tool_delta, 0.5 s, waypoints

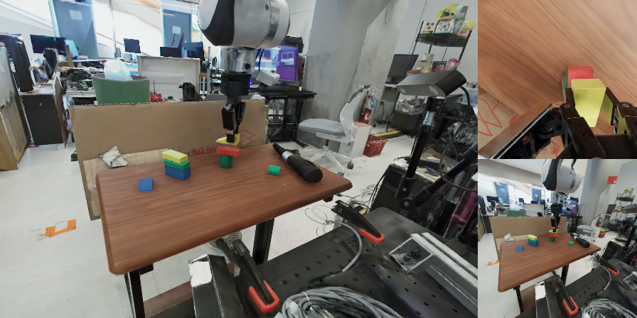R -3 199 613, 1 100 0, -25 0 -97, 29. Camera 294, 3 40 92, 100 -7 0

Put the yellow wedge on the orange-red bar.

R498499518500500500471
